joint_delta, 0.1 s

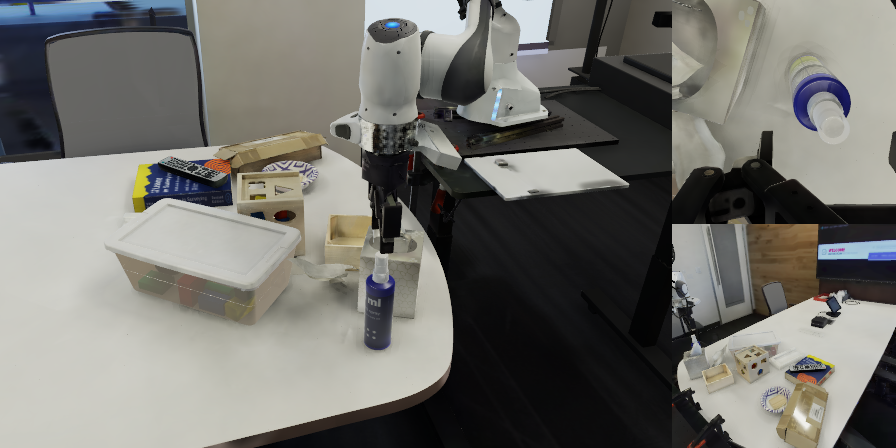R joints 46 44 4 -93 -4 136 58, 444 529 221, -2 0 -100, 12 99 0, 72. Camera 746 1370 786, -22 -83 -52, -97 25 1

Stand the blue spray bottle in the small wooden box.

R509569495538494535512500
